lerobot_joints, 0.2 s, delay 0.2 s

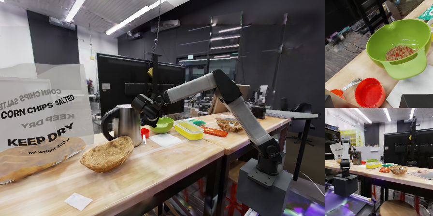R joints 44 129 106 -34 66 80, 475 268 119, 79 -51 -34, -61 -69 -40, 24. Camera -103 616 327, 78 -60 -17, -60 -80 3
{"j1.pos": 44.2, "j2.pos": 129.0, "j3.pos": 106.2, "j4.pos": -34.5, "j5.pos": 66.5, "j6.pos": 80.0, "grip.pos": 33}

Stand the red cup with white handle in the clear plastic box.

{"j1.pos": 42.2, "j2.pos": 129.5, "j3.pos": 102.7, "j4.pos": -22.3, "j5.pos": 64.5, "j6.pos": 73.2, "grip.pos": 27}
